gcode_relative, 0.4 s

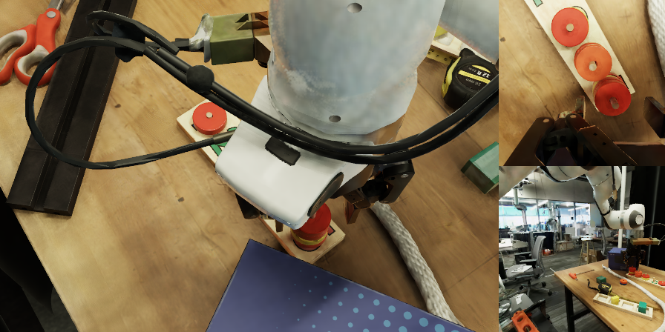R 721 24 62, -2 0 -100, -82 57 2, 57. Camera 911 149 571, -31 -35 -88, -75 66 0

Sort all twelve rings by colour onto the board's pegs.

G91 G1 X-0.3 Y-0.8 Z-1.8 A0.1 B-0.1 C0.0 S57.4
